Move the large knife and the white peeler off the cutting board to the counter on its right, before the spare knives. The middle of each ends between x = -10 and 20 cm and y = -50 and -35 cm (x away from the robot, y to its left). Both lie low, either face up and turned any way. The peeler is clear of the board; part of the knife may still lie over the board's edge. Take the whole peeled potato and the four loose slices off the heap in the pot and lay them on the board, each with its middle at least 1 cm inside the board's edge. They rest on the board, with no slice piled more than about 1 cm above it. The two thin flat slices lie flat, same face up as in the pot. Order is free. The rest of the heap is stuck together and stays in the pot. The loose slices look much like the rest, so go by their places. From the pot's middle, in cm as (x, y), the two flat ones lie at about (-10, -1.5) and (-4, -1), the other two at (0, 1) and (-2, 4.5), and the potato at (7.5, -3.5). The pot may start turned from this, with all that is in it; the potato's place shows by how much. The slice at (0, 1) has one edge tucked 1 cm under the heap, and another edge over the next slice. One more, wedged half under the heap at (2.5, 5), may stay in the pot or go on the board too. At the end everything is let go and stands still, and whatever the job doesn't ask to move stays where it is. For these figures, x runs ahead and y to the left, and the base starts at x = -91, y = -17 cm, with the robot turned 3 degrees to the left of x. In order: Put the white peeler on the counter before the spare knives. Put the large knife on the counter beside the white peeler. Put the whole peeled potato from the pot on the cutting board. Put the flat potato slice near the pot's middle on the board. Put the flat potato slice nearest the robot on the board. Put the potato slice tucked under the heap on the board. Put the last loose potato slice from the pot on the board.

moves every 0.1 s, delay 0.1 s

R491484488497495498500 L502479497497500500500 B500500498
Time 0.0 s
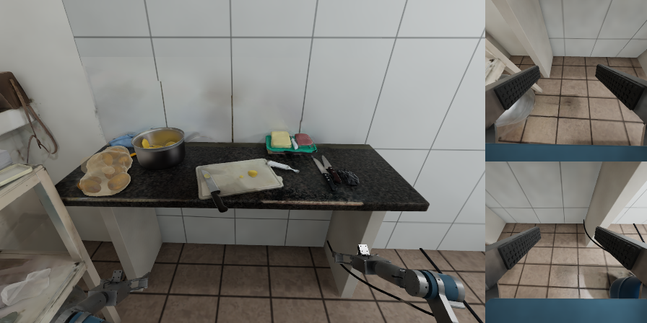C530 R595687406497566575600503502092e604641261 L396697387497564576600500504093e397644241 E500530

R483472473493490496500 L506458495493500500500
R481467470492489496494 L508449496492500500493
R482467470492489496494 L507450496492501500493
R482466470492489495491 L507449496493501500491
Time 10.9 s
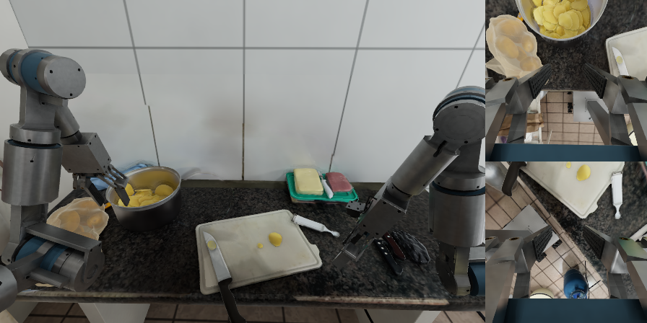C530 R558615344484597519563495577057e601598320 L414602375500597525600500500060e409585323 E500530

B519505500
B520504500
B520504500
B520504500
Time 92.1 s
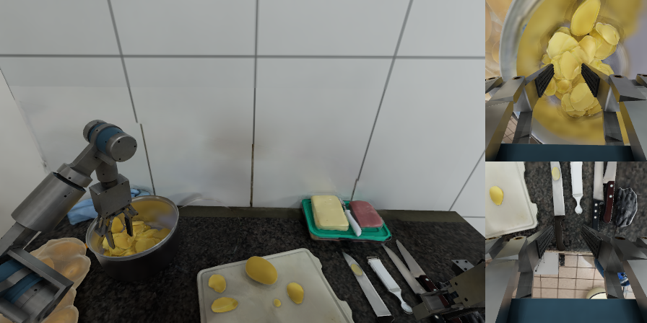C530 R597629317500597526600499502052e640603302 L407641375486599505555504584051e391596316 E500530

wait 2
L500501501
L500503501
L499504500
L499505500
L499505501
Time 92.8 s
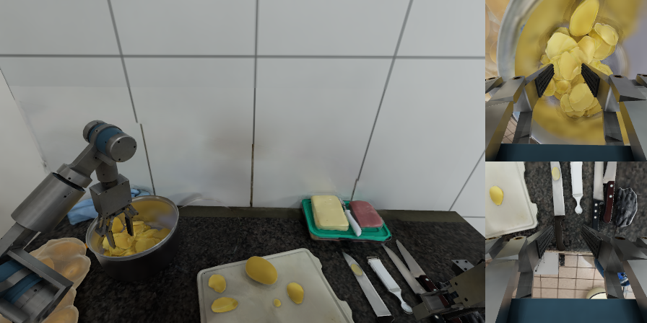C530 R597629317500597526600499502052e640603302 L408642376486599505554503584051e391596315 E500530

L499504501
L499504501
L500504501
L500503501
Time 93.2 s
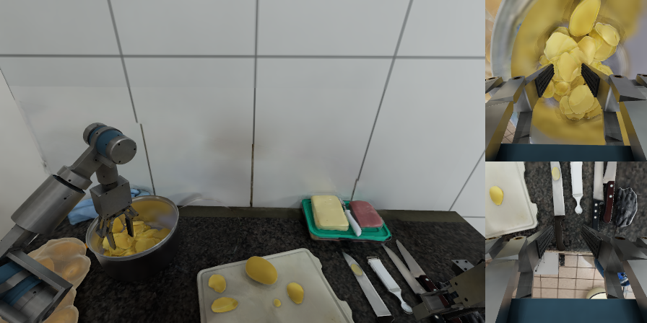C530 R597629317500597526600499502052e640603302 L407643376486599505554503584051e390597315 E500530

L500503500
L500503500
L500503500
L500503500
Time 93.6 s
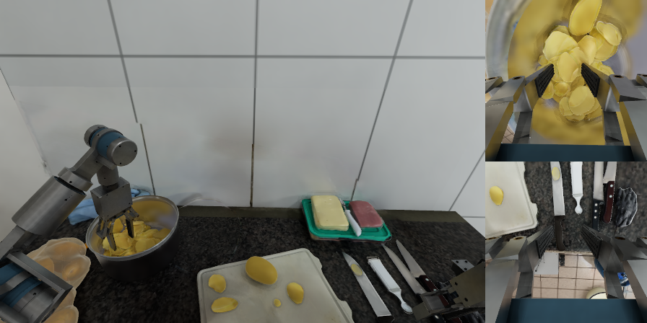C530 R597629317500597526600499502052e640603302 L407644376486599505554503584051e390597315 E500530

L500503500
L500503500
L500500500
L500500500
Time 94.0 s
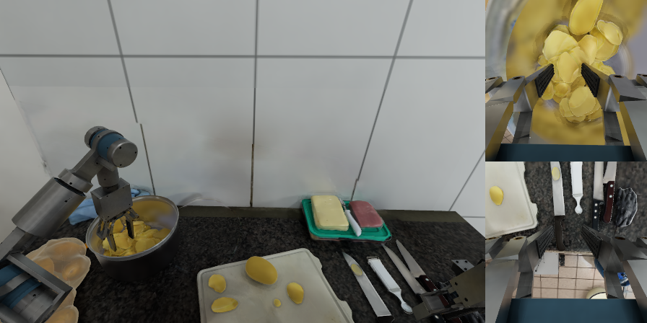C530 R597629317500597526600499502052e640603302 L407645376486599505555503584051e390598314 E500530

L500500500
hold
L500500500500500500495
L500499500500499500495
L500499500500499500490
L500500500500500500493
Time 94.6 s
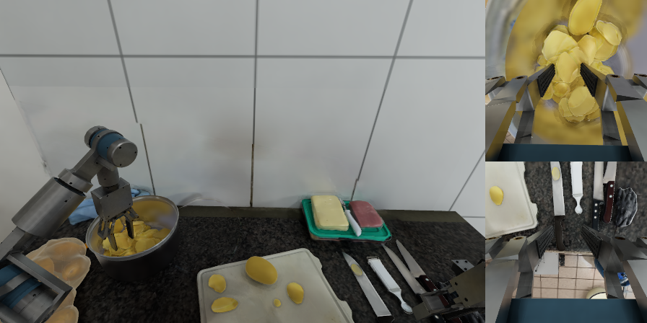C530 R597629317500597526600499502052e640603302 L407645377486599506554503584046e390598315 E500530

L500500500500500500491
L500499500500500500494
L500499500500500500481
L500500500500500500482
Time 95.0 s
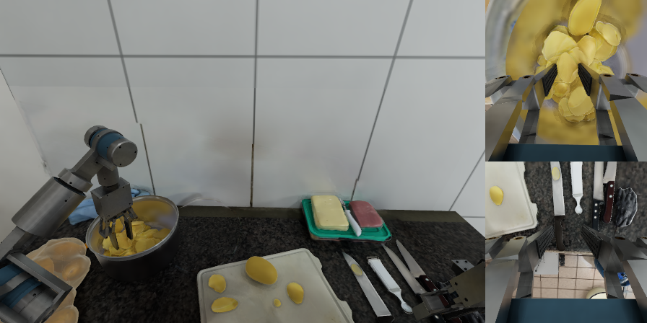C530 R597629317500597526600499502052e640603302 L407645377486599506554503584039e390597315 E500530

L500500500500500500483
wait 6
L500497500
L500493500
L501483500
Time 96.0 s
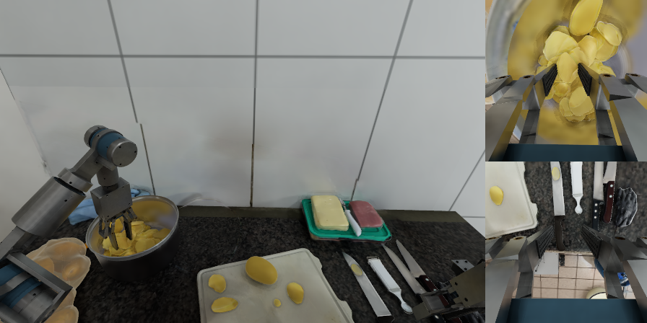C530 R597629317500597526600499502052e640603302 L407644376486599505554503584038e390597315 E500530

L502474500
L514468494
L524465488499500499490
L532468483499501498490
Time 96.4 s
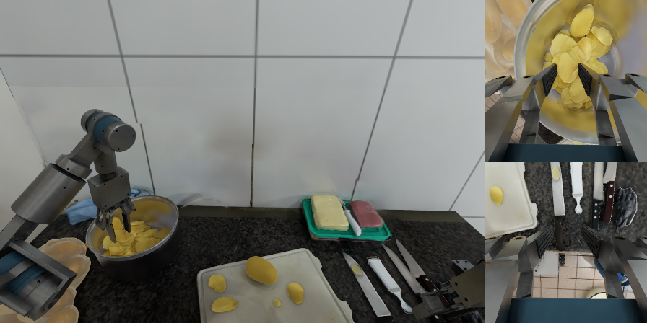C530 R597629317500597526600499502052e640603302 L410633374486599505554504584038e394592318 E500530

L535471481500500498490
L537473480499500498490
L537474480499501497490
L537474480e520485505
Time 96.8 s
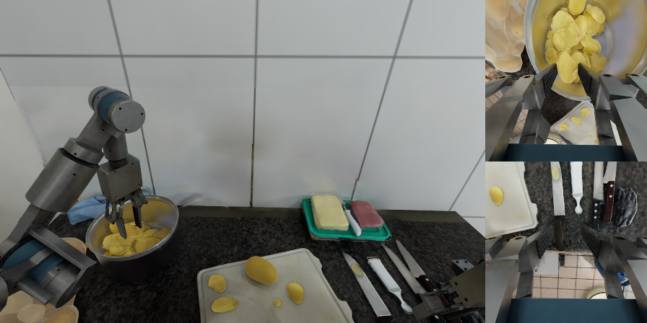C530 R597629317500597526600499502052e640603302 L425621366489599503553503584038e404586321 E500530

L537474480500501498490e518481505
L537473480499501498490
L537474480499501498490
L537474480499501498490
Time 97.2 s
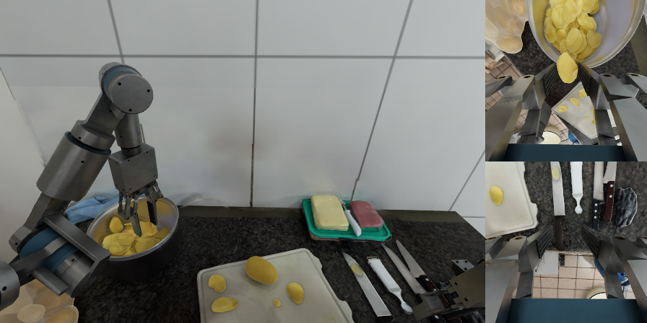C530 R597629317500597526600499502052e640603302 L441610358492600503554502584038e414579322 E500530

L537474480499501498490e518476502
L522485488e504483502
L505495497
hold
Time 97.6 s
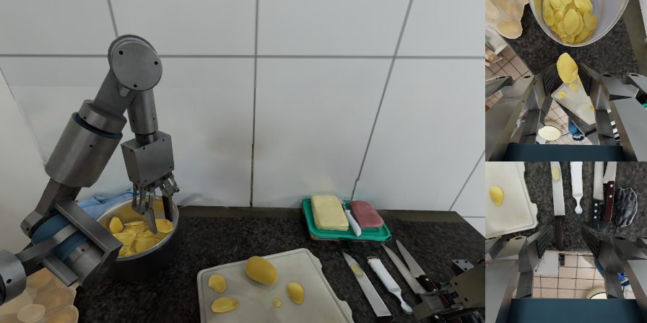C530 R597629317500597526600499502052e640603302 L452601352494600502555502584038e421572323 E500530

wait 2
L506507500e502505499
L522523498501499500490e506513497
L543544494501498501490e512523495
L560563485e517531491
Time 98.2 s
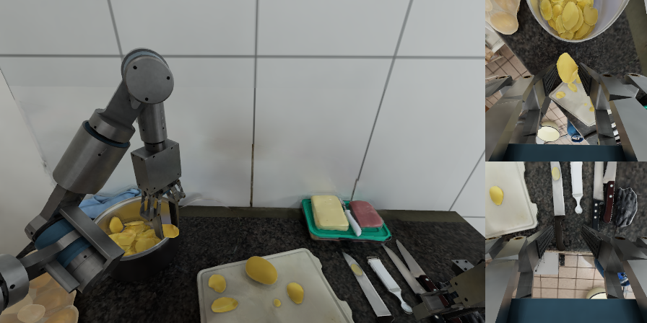C530 R597629317500597526600499502052e640603302 L458608352493600502553502585038e423576322 E500530

L570575473500500499490e520537487
L575580460500501497490e522539484
L573577449499502497490e522536482
L564566444497502496490e521531481
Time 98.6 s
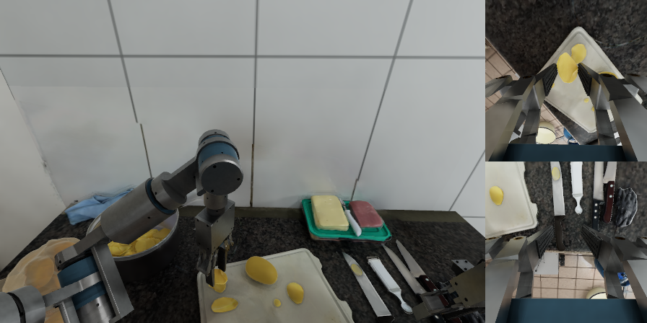C530 R597629317500597526600499502052e640603302 L488639339495600503553500585038e431590317 E500530

L549550450497502496490e516524484
L529530467498502497490e509515490
L512511486e503506496
L502502497
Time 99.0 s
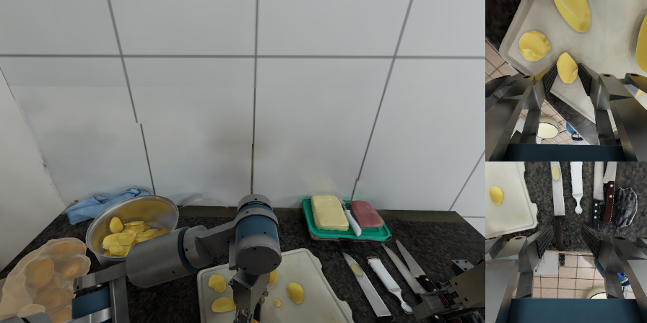C530 R597629317500597526600499502052e640603302 L506656323500600500555500584038e437598311 E500530

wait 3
L501502500
L501503501
L500502501
L500503500e505510493
L500504500e506512491
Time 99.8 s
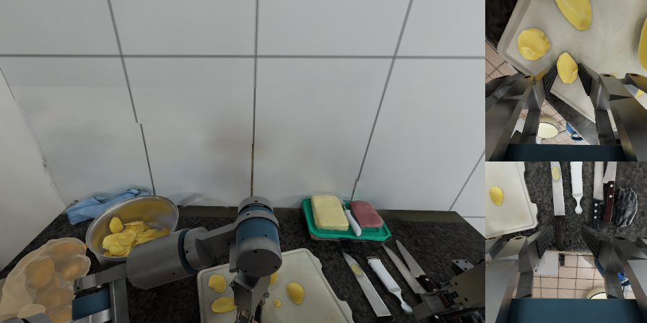C530 R597629317500597526600499502052e640603302 L506657323500600500555500584038e437599311 E500530

L501504499
L500504500
L500500500
L500500500
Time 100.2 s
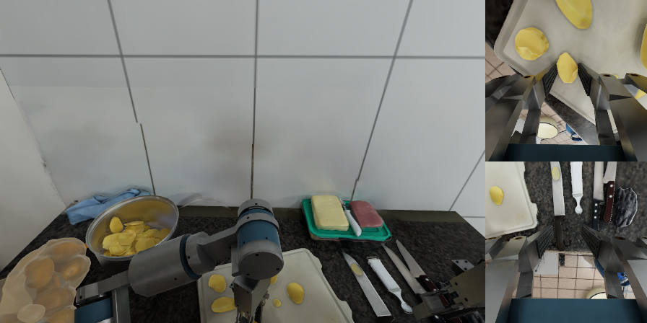C530 R597629317500597526600499502052e640603302 L506658323501600500554500584038e438602309 E500530

L500500500
L500499500
hold
L499500500500500500514
L500500500500500500513
L500500500500500500511
hold
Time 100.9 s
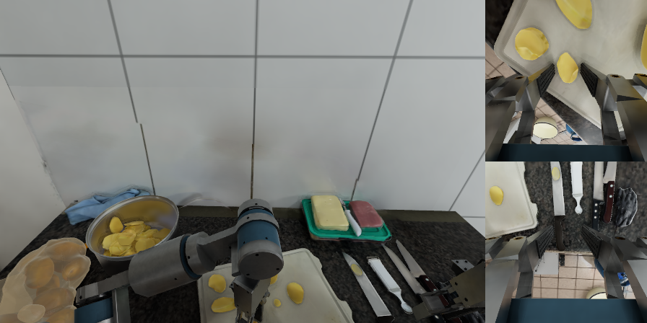C530 R597629317500597526600499502052e640603302 L506658323501600500554500584048e438602309 E500530

hold
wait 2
L500494500
L500488500
L495478500
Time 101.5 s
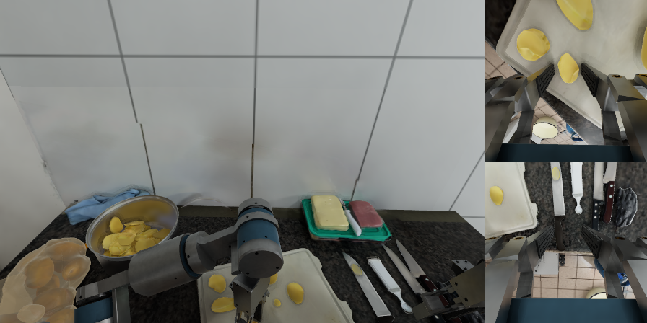C530 R597629317500597526600499502052e640603302 L506657322500600499554500584049e438601309 E500530

L490470500
L478467501501504500500
L467466502502509501500
L460469504503514501500
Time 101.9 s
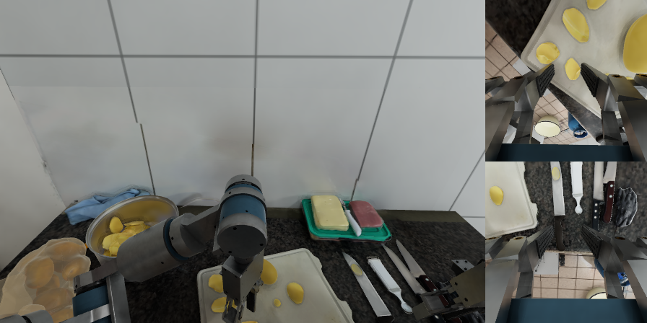C530 R597629317500597526600499502052e640603302 L499644322500600500558500581049e436597312 E500530

L458470504504517501500
L457472505504517502500e468482517
L458472505504518502500e464478517
L457471506505518501500
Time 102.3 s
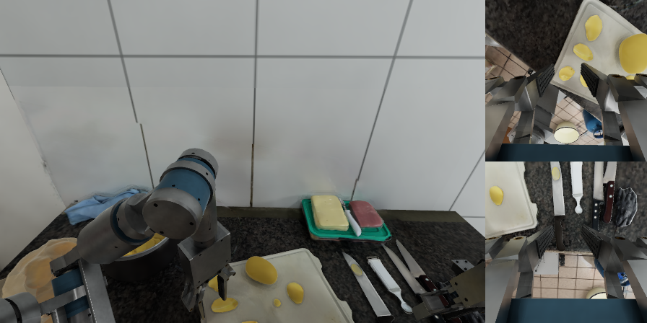C530 R597629317500597526600499502052e640603302 L482632323499600506577497564049e425592318 E500530

L457472506504518501500
L457473505504518502500
L457472505504517502500e461477509
L475484503503510501500e472482506
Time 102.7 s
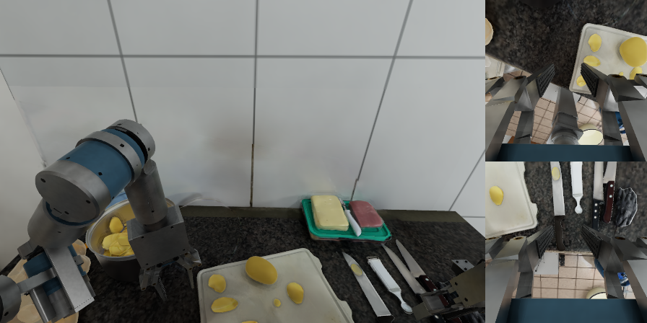C530 R597629317500597526600499502052e640603302 L463620325499599512591496540049e413586321 E500530

L493495502
hold
hold
hold
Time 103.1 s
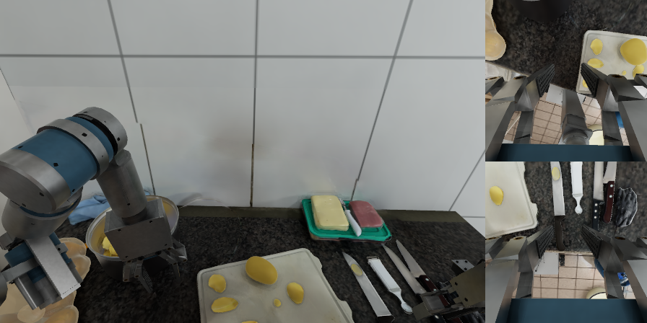C530 R597629317500597526600499502052e640603302 L459617326499599514594496535049e407581323 E500530

hold
hold
hold
hold
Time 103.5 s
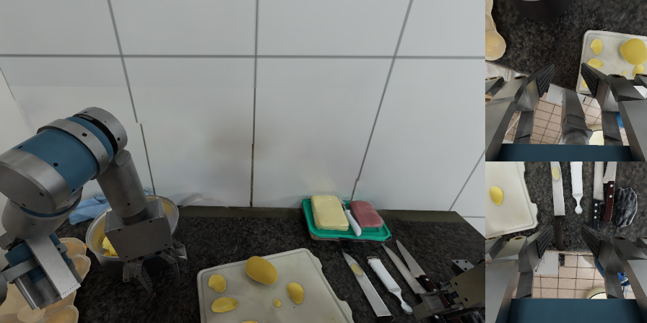C530 R597629317500597526600499502052e640603302 L459617326499599514594496535049e407581323 E500530

hold
hold
hold
hold
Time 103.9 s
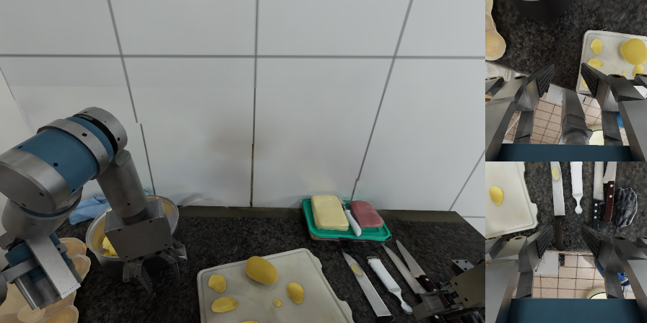C530 R597629317500597526600499502052e640603302 L459617326499599514594495535049e407581323 E500530

hold
hold
hold
hold
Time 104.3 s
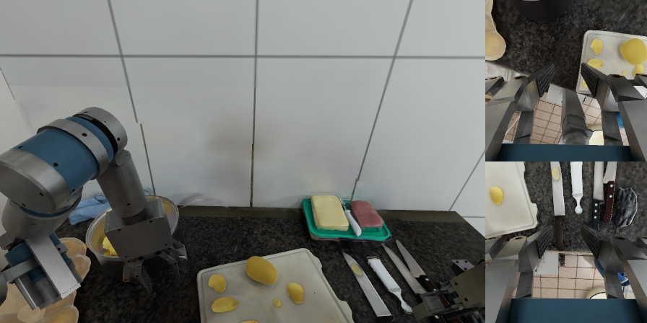C530 R597629317500597526600499502052e640603302 L459617326499599514594496535049e407581323 E500530

done
